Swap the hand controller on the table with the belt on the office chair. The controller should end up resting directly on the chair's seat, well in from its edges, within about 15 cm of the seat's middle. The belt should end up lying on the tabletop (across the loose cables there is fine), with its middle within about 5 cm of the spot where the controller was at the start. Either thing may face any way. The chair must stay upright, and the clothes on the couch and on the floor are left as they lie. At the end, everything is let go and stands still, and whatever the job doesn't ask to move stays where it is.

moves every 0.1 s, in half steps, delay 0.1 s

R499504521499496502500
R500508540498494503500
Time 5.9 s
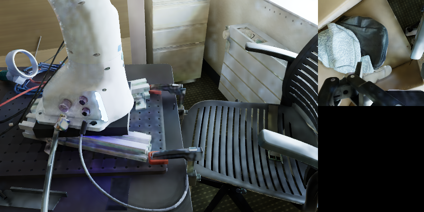C541 R565547320508598480520518596089e454440371

R498516584497486508500
R492522619495482511500
R486526653493480514500
R480526671492478516500
R475526677489476517500
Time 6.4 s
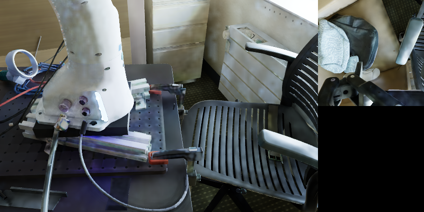C541 R567551338505598479508521598089e455440373

R471526677491476518500
R464526672491476518500
R461528670491474518500
R453532667490474520500
R447534666490472522500
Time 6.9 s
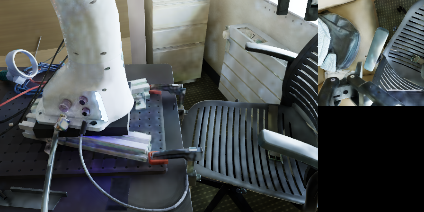C541 R563556373500596473486527595089e456440375

R439534663489472524500
R437530662489470524500
R429530659488470526500
R423530658488470526500
R407532650488470526500
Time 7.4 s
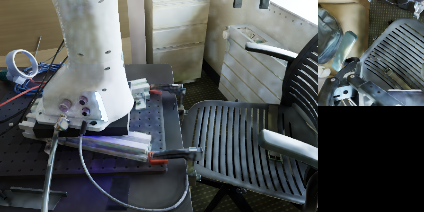C541 R551563405495594466461530587089e462440379

R395532642486470525500
R379530627486470525500
R368528614487472523500
R355526601487472523500
R348524590489474521500
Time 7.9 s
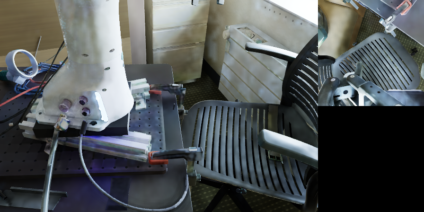C541 R529570430491590458438528573089e469441385

R340522577487474520500
R336522568488476518500
R331518554489478517493
R327516542489480517493
R323512526488482514487
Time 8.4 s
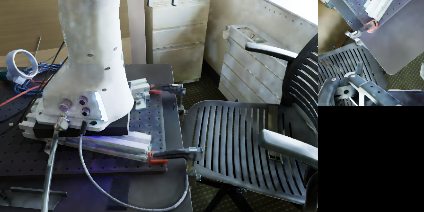C541 R498575445490587451422524557085e470442390

R321510515488484514493
R320508505490486512488
R320508497491486511494
R321508488492488509488
R322510484490490508493
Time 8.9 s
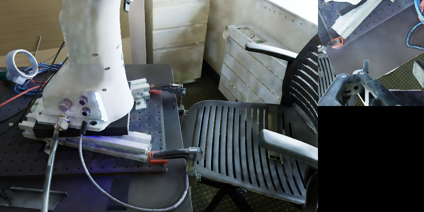C541 R464579448490583446413519545069e468443394

R322510477493492507494
R322512477494494506500
R323514475497496505500
R325514472
R339512472498502503500
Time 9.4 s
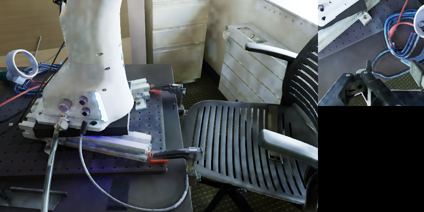C541 R430581443492581442408517536062e466444399

R353512473498502503500
R377508480
R394506483496504502500
R420504491496504502500
R441504495
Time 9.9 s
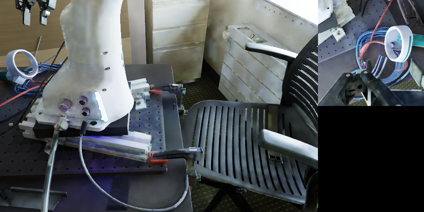C541 R406583437491580441407515534062e466447407

R466502501
R484502506
R495500508
R499500509
R500500507
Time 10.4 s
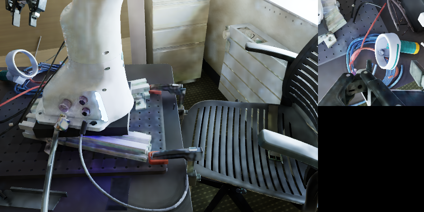C541 R400584436489579440407514535062e467449411

R503500507
R501502506
R502502504
hold
hold
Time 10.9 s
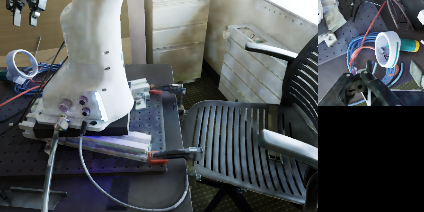C541 R400584437490580441408515536062e467449411

hold
hold
R494516498500502500500
R489532495497504501500
R480556490496506499500
R475574484494506501500
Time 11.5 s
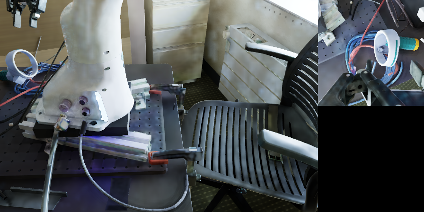C541 R399586437490580441408516537062e467451413

R475576476493506503500
R476570470493506503500
R481558466494504501500
R488552464
R494540465
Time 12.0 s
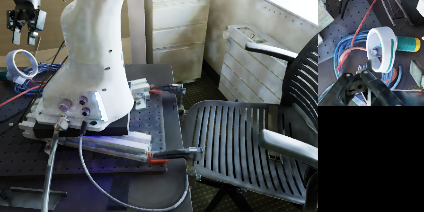C541 R395599433488579439409516539062e468458424

R497532467
R503520478500500500460
R504514486500500500460
R507508493501500498460
R507504493501500498460
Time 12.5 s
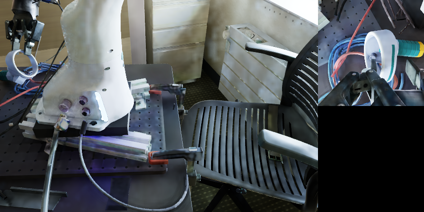C541 R394603430487578439409516539045e468461428

R507502493501500498460
R506500494501500498469
R506500494501500498478
R506500494501500498478
R506500494501500498478
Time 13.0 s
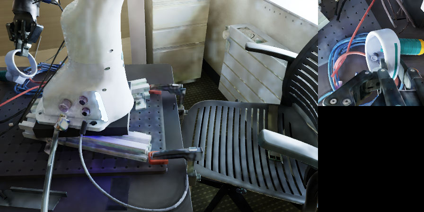C541 R394604430487578439410517540022e468462428

R506500494
R506500494
R506500494
R506500494
R506502494
R506502494
R505500496
R504500498
hold
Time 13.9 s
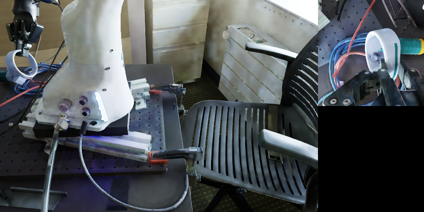C541 R394604429488579439410517540022e468461427

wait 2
R503478499
R503458499
R515428503
R524402511
R562382526
R599376536
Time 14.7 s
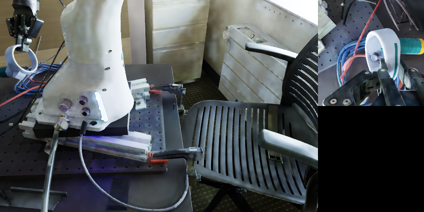C541 R397597429488578439410518541022e468456421

R639394540501494506490
R666414539503494507490
R678440535503492507490
R679456529502490508490
R676466527502488511490
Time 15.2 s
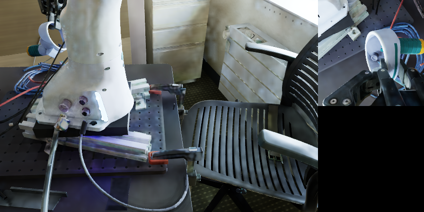C541 R426584436489579439410518540022e467445401

R677472525501484513490
R680476524502480516490
R681478523501476517490
R680482520501474520490
R680484520500474522490
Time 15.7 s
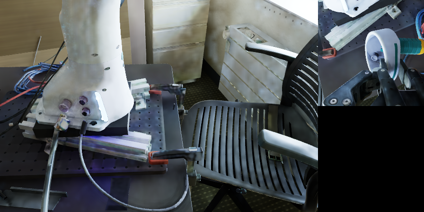C541 R462583438490580440407514534022e469443395

R679490519500472522490
R677496518501472524490
R676506512500472526490
R676516508500474526490
R679526504500474526490
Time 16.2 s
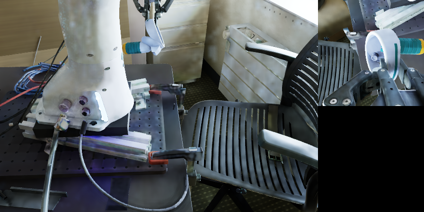C541 R498584437494580440402507519022e479444395

R680534503501474527490
R678550499504474527490
R675566492504474527490
R666590484505474525490
R656608477504474524490
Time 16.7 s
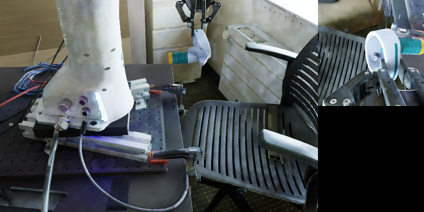C541 R531591431495580440400497504022e497450397

R647626472505476522490
R642636469505476522490
R634648470504480519490
R628658472504482519490
R611674479502486516490
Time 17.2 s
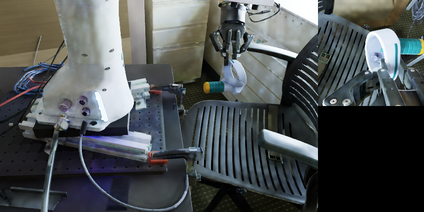C541 R556612421496580441401488490022e518464399

R598684485503488514490
R580684495501492510490
R567678500500494507490
R554654504499496504490
R548632507499496504490
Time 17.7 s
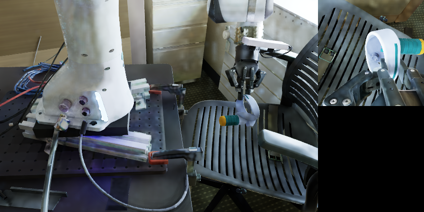C541 R570641416494581442402483486022e534487402

R541600507
R536576507
R529550507
R524532506
R518522505499494502490
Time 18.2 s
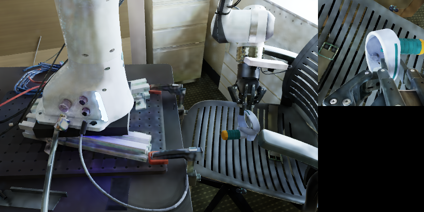C541 R573655416494581442402483487022e538501404

R515516503499494502490
R512514500498494503490
R512516500
R510514499
R506510499
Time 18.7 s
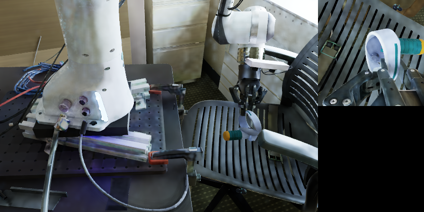C541 R575657417494581442403483485022e539502405

R501506498
hold
R499496497
R499494497
R498494499
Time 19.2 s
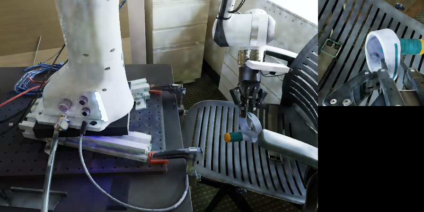C541 R576658417494581442403482484022e539504405

R498494499
R498496499
R497496501
R497496501
R497496501
R498514499
R501530496
R503560492
R507588490501498498490
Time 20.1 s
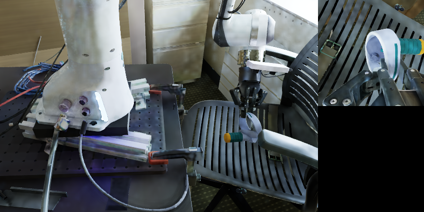C541 R576659416494580441403481484022e539506405

R508600491
R510602495
R512588500
R514572504
R513556506
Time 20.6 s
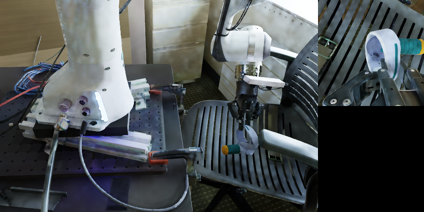C541 R575672413494580440403480484022e540516406

R512548508
R510538507504498498516
R510532507504498498516
R508526505504498498516
R507522504504498498509
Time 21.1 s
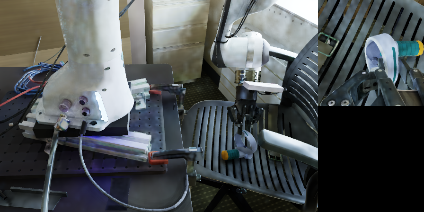C541 R576677414494580440403481484033e540522407

R503520502
R502520501
R502520501
R501518503
R501514503
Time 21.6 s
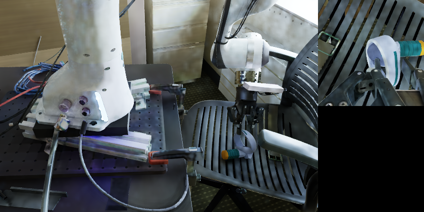C541 R577678414495580440403481483039e540522407

R501508503
R502502501
R502500501
hold
hold
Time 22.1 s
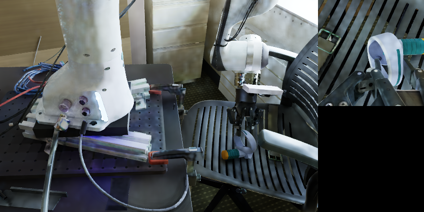C541 R577679414495581441403482483039e540524407

hold
hold
R500478507500500500512
R500458514500500500512
R512436522511506498521
R520418525520514494513
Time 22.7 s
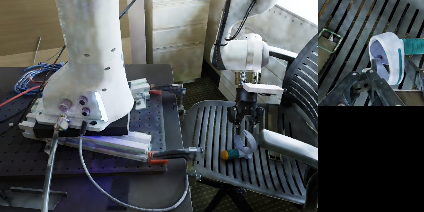C541 R578678415496581442403483482050e540522407

R531426515537526491511
R534440503548538488500
R537456491558544488500
R536466488561548487500
R545482501562548486500
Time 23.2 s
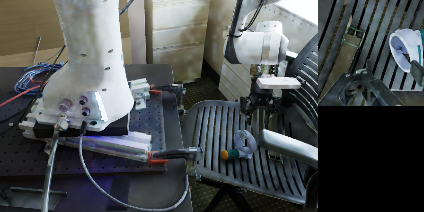C541 R590671419499593464400496491063e543513397

R555494514562548486500
R559506527558544488500
R562518533553542489500
R556536532540534493500
R552552529531526496500
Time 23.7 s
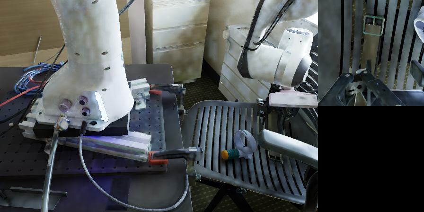C541 R602671419505600499401505515063e547514380

R541554525520518499500
R532550521514510500500
R522534517509506501500
R516518513506506502500
R512506508506504502500
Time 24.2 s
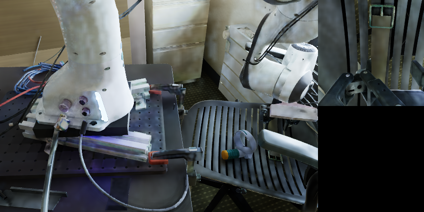C541 R608679422507599507403505523063e548525376

R508500505506504502500
R507498504505504503500
R504498505505504503500
hold
hold
